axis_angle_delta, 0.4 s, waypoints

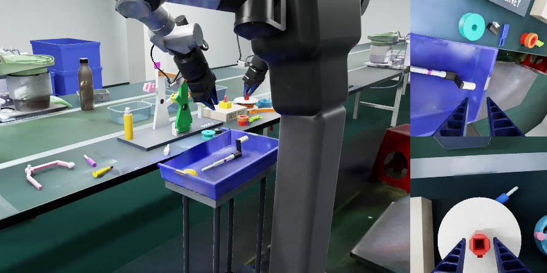R 476 -412 71, 50 -2 -87, -4 -100 0, 35. L 256 67 148, 6 -57 -82, 29 -78 56, 25. Camera -569 1004 473, 64 -69 -33, -73 -68 1

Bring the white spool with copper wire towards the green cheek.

right position: 0.6 0.0 -1.1; rotation: 0.60 -0.73 0.33 0.6; gripper: 0.0
left position: 0.0 0.0 0.0; gripper: 2.5
